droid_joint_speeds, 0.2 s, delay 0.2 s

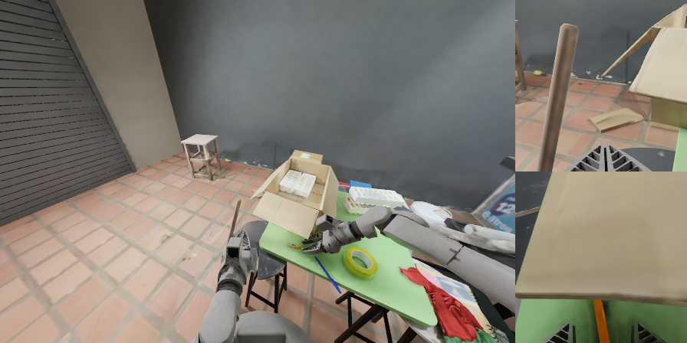R joints -53 -64 -14 -113 21 -35 51, 449 -196 26, 24 55 -80, 91 -41 0, 39. L joints 96 0 23 -133 12 17 13, 448 83 119, 95 -6 -31, -6 -100 0, 0. Base. Camera 44 23 664, 86 0 -51, 0 -100 0

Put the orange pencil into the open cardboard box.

[0.00, 0.01, -0.01, 0.01, -0.01, 0.01, -0.01, 0.67, 0.00, 0.00, 0.00, 0.00, 0.00, 0.00, 0.00, 1.00, 0.000, 0.000, 0.00]
